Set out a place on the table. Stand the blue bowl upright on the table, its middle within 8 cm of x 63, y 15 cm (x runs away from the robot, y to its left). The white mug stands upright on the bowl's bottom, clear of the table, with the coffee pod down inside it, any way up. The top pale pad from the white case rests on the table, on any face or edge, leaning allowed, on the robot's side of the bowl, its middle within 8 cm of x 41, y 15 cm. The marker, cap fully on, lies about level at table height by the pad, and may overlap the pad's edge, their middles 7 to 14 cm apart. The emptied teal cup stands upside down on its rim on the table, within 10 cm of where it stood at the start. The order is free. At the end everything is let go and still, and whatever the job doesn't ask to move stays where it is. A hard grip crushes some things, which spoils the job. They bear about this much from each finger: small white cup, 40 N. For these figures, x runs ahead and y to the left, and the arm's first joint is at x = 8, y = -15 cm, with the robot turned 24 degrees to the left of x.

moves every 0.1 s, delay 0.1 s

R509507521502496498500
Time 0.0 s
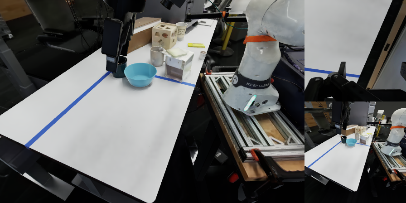C543 R479551330476597493490490401088e603456374

R518514541503492496500
R527519563504489494500
R534520575505488493500
R539519578504488494500
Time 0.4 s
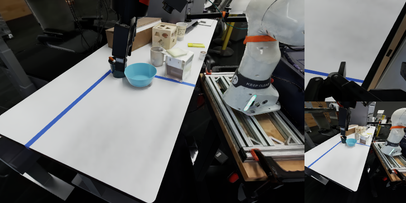C543 R482557340481598495496494400088e604456376

R542518578504489494500
R543518578503489495500
R543519579504489495500
R542519579504489495500
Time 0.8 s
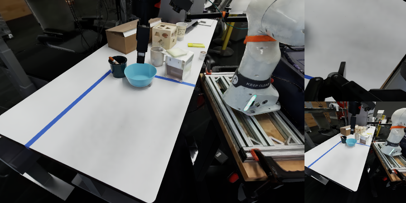C543 R492564363488599496506496400088e611457379

R541519578504489495500
R541519577503489495500
R540519576503488494500
R540520576503488494500
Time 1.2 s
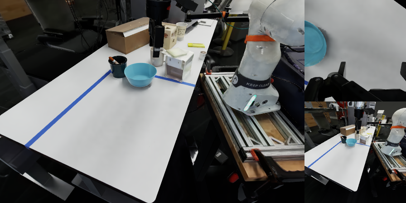C543 R502571387493600498515499401088e616458381

R539520576503488494500
R538520576503488494500
R537521576503488494500
R535522576503488493500
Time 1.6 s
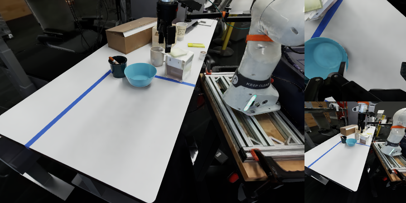C543 R513578409499600500526501403088e617458382

R533524577504488493500
R530524577504487492500
R527524578504486492500
R522521570503487492500
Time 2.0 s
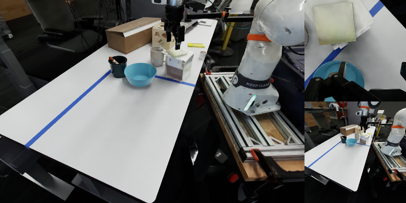C543 R524584430506600503536501407088e613457383

R517518562503488492500
R509512543502491494500
R503507528502494497500
R499503517502496498500
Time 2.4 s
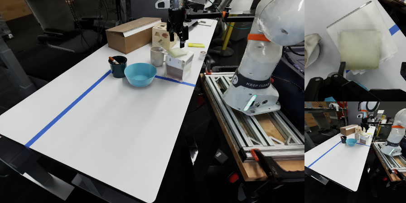C543 R530589444512599505545499411088e604456387

R498500512502497500500
R498498510
R498498510
R499498508
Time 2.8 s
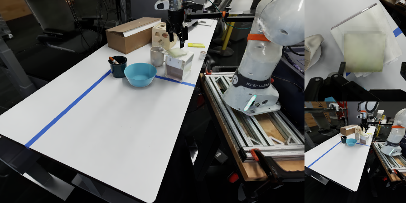C543 R530590446513599506547499412088e602456387

R500500506
R500500504
hold
hold
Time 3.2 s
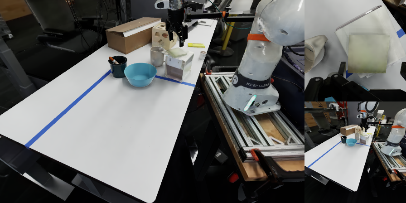C543 R530590448512599507548500412088e602456388

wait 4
R500503499
R501505500
R502511500
R503516501500501500500
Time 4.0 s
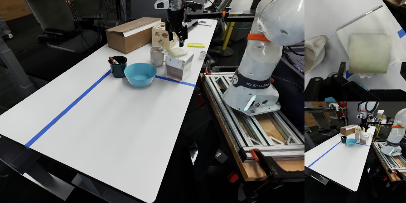C543 R530590448512599507548500412088e601456388

R504521501
R504524500
R505524499
R504523498499501499500
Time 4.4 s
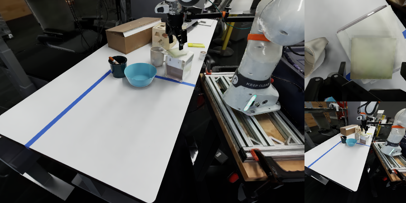C543 R530595450512599507547501412088e596456389

R504520498
R503518497
R502514496
R501511496
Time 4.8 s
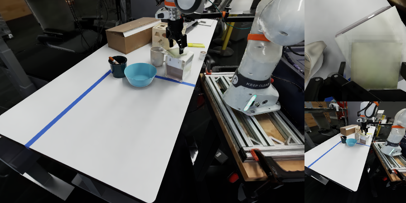C543 R531600450514599508547500412088e591456391

R501507495
R500506494
R500506494
R500506494
R500506494
R500506494
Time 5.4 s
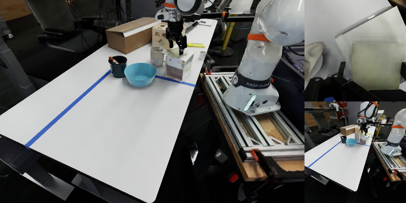C543 R532601451514599508548500412088e589456392

R500506494
R501505495
R500501497
R498497499
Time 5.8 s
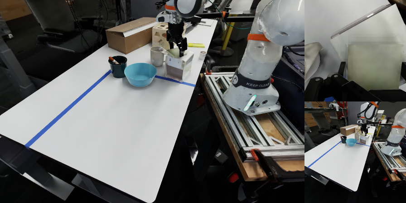C543 R532604450513599507547500411088e588457392

R499496499
R499496499
R499496499
R499496499
R499496499
R500496499
R500497500
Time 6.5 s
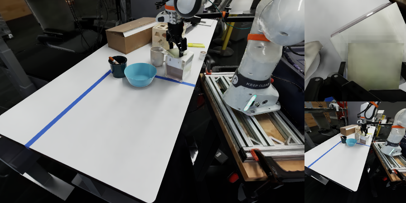C543 R531603449513599507547500412088e588457392

R501498500
R502499499
R502499499
hold
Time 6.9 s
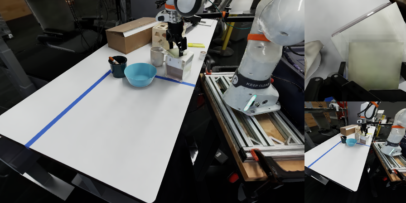C543 R531603449512599507547500412088e589456392

hold
hold
hold
hold
R500500501501500500460
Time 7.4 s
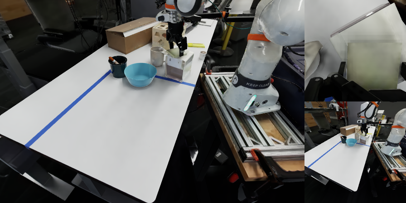C543 R532603449513599506547500412088e589456392

R500500501501500500460
R500500501501500500460
R500501500501500500460
R500501500501500500460
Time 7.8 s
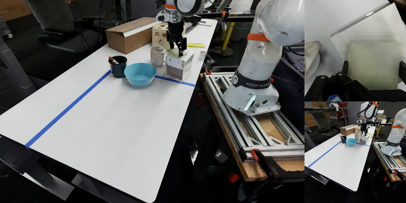C543 R532603449513599506547500412079e589456392

R500501500501500500460
hold
hold
hold
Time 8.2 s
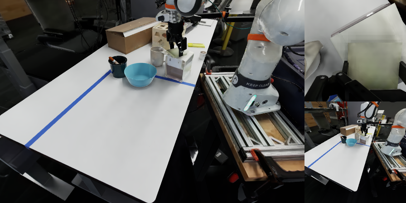C543 R532603449513599507547500412079e589456392

hold
R494493488
R488485476
R478483454500501501490
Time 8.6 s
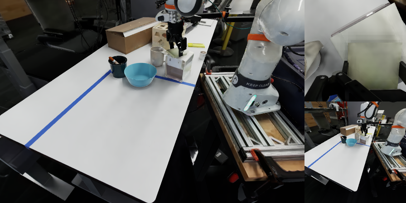C543 R531602449513599507547500412079e590456391

R472483436
R469489424499502500490
R470496418
R472505417498503500490
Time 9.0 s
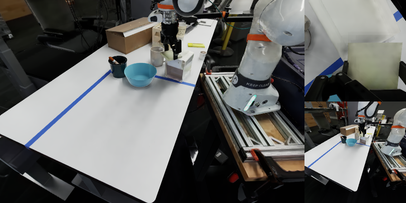C543 R522599432512599509547502412079e593456388

R474512418498503500490
R475520420498503499490
R474526422499503499490
R473533424499503500490
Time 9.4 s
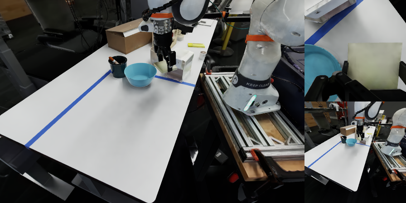C543 R514601407512599508545502411079e591456384

R472538424498503500490
R470541425498503499490
R468542426498503499490
R466543426499503499490
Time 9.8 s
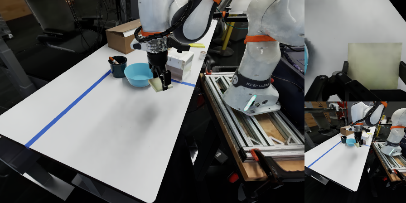C543 R508609384511599508544502410079e579457380

R465545425499502498490
R465546425498502498490
R465548425498503498490
R468546434498503499490
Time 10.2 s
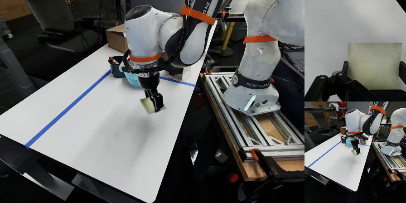C543 R500618362512599508544502410079e563462373

R471543442498503499490
R477537456498503499490
R481531466498503499490
R485526476498502499490
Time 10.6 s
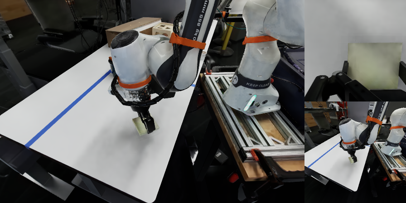C543 R493627346512599508543502410079e551469366

R488522482
R492520488
R494519491
R496518493
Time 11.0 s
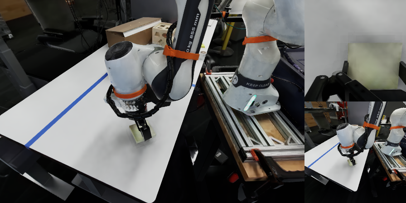C543 R491632342512599508543502410079e546473364

R497517494
R497515494
R497514494
R497512495
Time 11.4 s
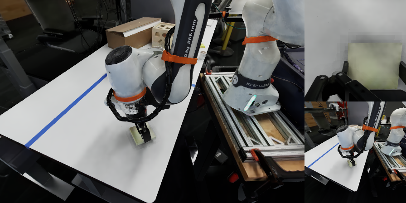C543 R491634342512599507543501410079e544475363

R497511495
R497510495
R497509495
R497509495
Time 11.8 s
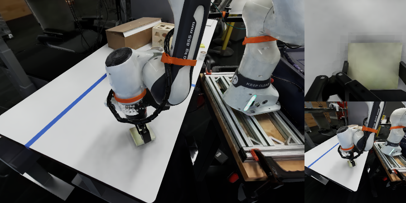C543 R491635342513599507543501410079e543475363

R497508495
R498508496
R498506497
R499503498
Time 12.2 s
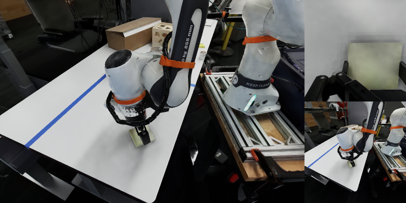C543 R490637341513599506542500409079e542476363

hold
hold
hold
hold
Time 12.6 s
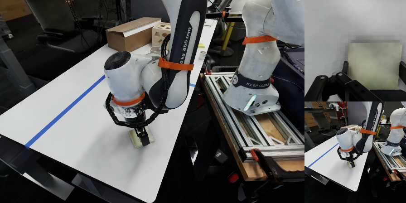C543 R490638340513599506541500409079e542477362

hold
R501499501500499500514
R501499501500500500509
R501499501500500500509
hold
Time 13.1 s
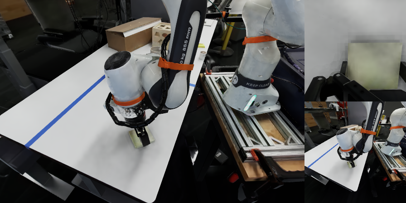C543 R490638340513599506541500409086e542477362

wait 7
R497486510
R492474518500501501500
R485464542500502503500
R482457564500504503500
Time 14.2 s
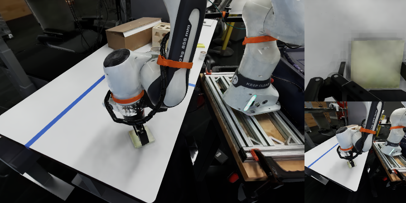C543 R488635342511599505541500409088e543476364

R481458581500505504500
R482461589500505504500
R483466589500506505500
R484470586499506506500
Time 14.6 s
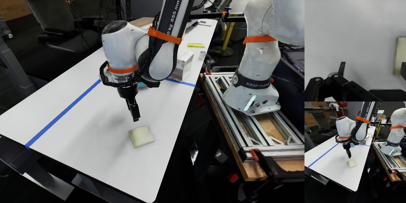C543 R479625365505600505537502407088e548470373

R482472583498507508477
R480474582498508509477
R478475582498508511460
R476476582498508511466
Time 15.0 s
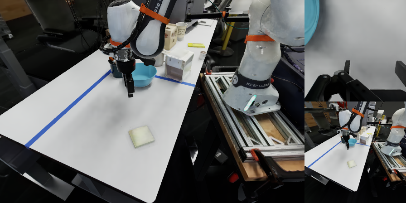C543 R473617391498600503529504404070e552467382

R473477582497507511470
R470478583497507511480
R467479583497507511490
R465481582497507510500
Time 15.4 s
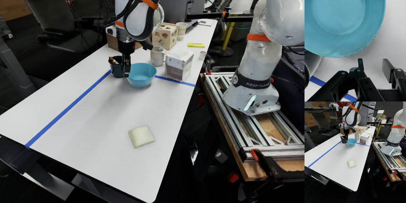C543 R467610417486599501520504402036e555467390

R463484580496507510500
R462488578495507510500
R466493567495506508500
R469496557494505507500
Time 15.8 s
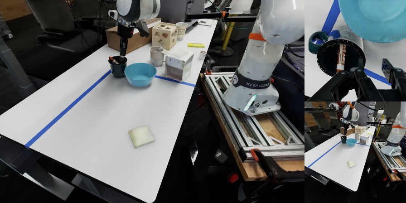C543 R459603441475597501511504401036e555469398

R477500534495503504500
R483502516496501502500
R488504504497499500500
R491503498497499500500
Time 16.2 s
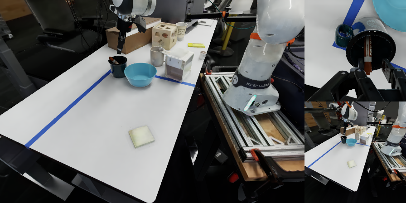C543 R454602453470595501506503400036e553472404

R493503499497499500500
R494502500
R496502502
R497502502
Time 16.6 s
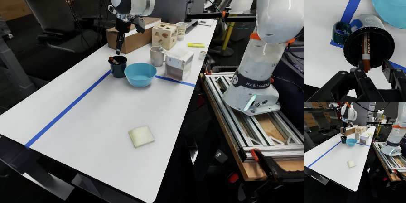C543 R452602452470595499507501400036e552472404

R499502501
R499501500
hold
hold
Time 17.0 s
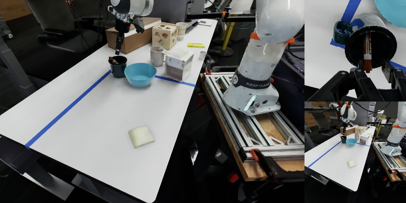C543 R452603453470595498507500400036e551473406

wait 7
R500505500
R498511500
R495522500
R491532501
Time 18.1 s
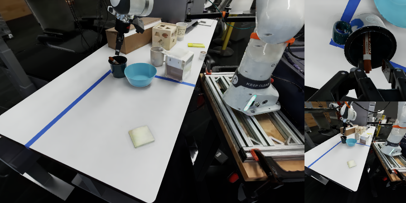C543 R452604453470595497507500400036e551474406

R487537502
R484539504
R484534505
R485528505502501502500
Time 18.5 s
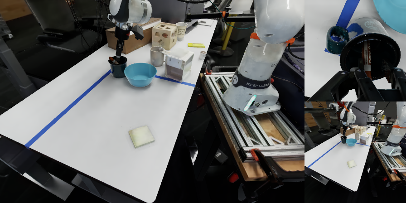C543 R451613452472596496508498400036e547478408

R487519505502501502500
R489511505502501502500
R490506505502501502500
R492503504502501502500
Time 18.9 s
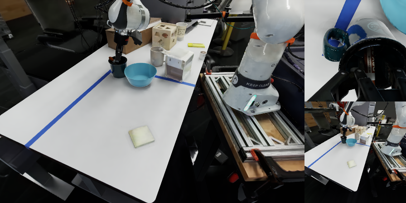C543 R449618452472596496507498400036e543482410

R493502504502501502463
R494503503502501502463
R494503503502501502467
R495503502502501502477
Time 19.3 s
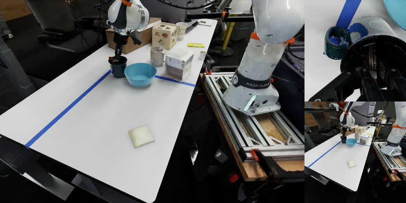C543 R448618453471596497507499400020e543482411

R497503501501501501484
R498503500501501500484
R499503500500500500484
R499503500
